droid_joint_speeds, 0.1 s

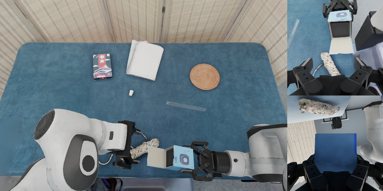R joints -8 24 -20 -153 66 79 -37, 276 -145 146, 3 100 4, -99 3 14, 69. L joints -29 -28 5 -165 -50 140 61, 304 23 212, -2 -57 -82, -100 3 1, 85. Camera 230 -7 857, 38 3 -92, 5 -100 -1

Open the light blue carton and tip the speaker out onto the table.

[0.11, 0.00, -0.10, -0.01, 0.03, -0.02, 2.02, 0.19, 0.01, 0.00, -0.01, 0.00, -0.01, 0.00, 0.01, 0.00]
